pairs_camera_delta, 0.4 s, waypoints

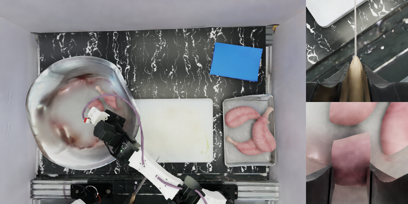R -192 86 819, -51 -36 78, 57 -82 -1, 44. L -88 413 757, 42 -66 62, 84 54 1, 20. Camera 852, -1 2 -100

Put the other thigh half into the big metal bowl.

R: position x=+0 y=-1 z=-5 rotation rx=+0.4 ry=-0.3 rz=+0.5 grip=+16 | L: rotation rx=+0.0 ry=-0.1 rz=+0.0 grip=-20
